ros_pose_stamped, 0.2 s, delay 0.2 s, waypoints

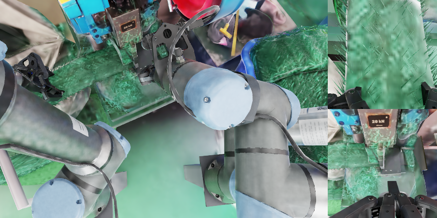R 314 -19 293, 58 21 -79, 34 -94 0, 0. L 391 324 23, 20 -45 -87, -91 -41 0, 69. Camera 67 9 791, 25 -7 -97, -10 -99 5
right_pose: {position: {x: 0.3137, y: -0.0189, z: 0.2933}, orientation: {x: -0.930, y: -0.164, z: -0.322, w: 0.057}}
right_gripper: {position: 0.0003}
left_pose: {position: {x: 0.3909, y: 0.3235, z: 0.0228}, orientation: {x: 0.811, y: -0.527, z: 0.213, w: 0.137}}
left_gripper: {position: 0.0685}

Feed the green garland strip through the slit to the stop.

right_pose: {position: {x: 0.3132, y: -0.0193, z: 0.2940}, orientation: {x: -0.932, y: -0.163, z: -0.318, w: 0.055}}
left_pose: {position: {x: 0.3924, y: 0.3168, z: 0.0227}, orientation: {x: 0.810, y: -0.526, z: 0.216, w: 0.142}}
left_gripper: {position: 0.0279}
